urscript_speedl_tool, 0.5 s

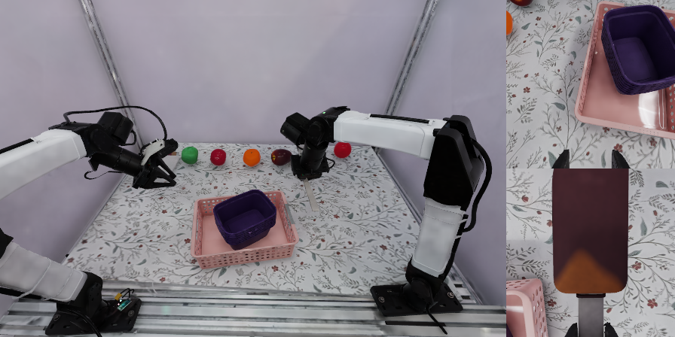R 156 490 552, 2 94 35, 100 -4 7, 17. L -238 429 483, 70 68 20, 30 -2 -95, 29. Camera 638, -1 63 78, 100 2 0

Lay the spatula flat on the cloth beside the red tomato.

speedl(in_tool([0.051, 0.108, 0.034, -0.02, -0.01, 0.05]), a=5) # right
rq_move(221) # right
speedl(in_tool([0.040, 0.022, 0.063, 0.00, -0.02, -0.12]), a=5) # left
rq_move(175) # left
